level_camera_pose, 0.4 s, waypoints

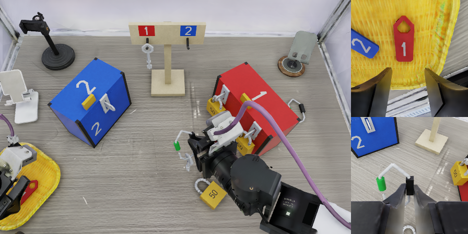R 55 535 235, -51 23 83, 85 -1 52, 10. L -399 674 131, 15 97 20, 83 -2 -56, 52. Camera 720, 2 88 48, 100 -2 0
R514634309449523583585499552010 L400668283515597520583498444052

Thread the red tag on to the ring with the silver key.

R514634309449523583585499552000 L400672285515597521583499445052
